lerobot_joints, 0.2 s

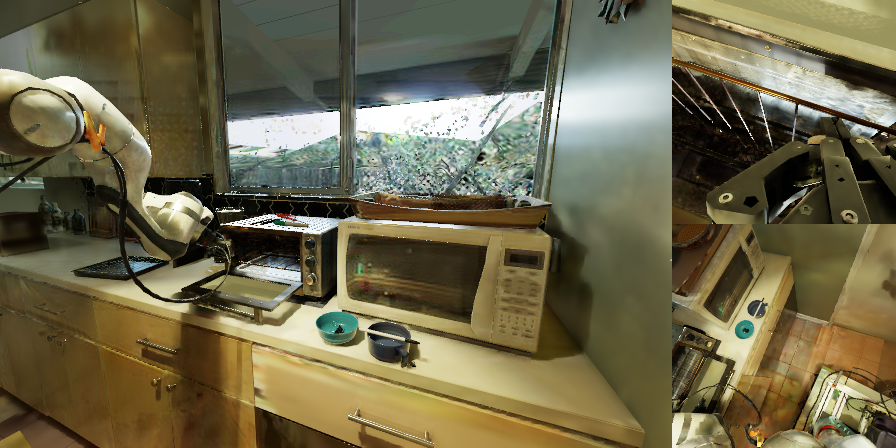R joints -30 11 48 -122 -94 155 77, 669 176 150, 77 -11 -63, -14 93 -34, 4. Camera 33 -602 431, 86 49 -17, 49 -87 0
{"j1.pos": -30.2, "j2.pos": 11.4, "j3.pos": 47.6, "j4.pos": -121.6, "j5.pos": -94.4, "j6.pos": 154.8, "j7.pos": 77.4, "grip.pos": 4}

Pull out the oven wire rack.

{"j1.pos": -32.0, "j2.pos": 3.8, "j3.pos": 48.0, "j4.pos": -127.8, "j5.pos": -89.0, "j6.pos": 158.8, "j7.pos": 76.4, "grip.pos": 0}
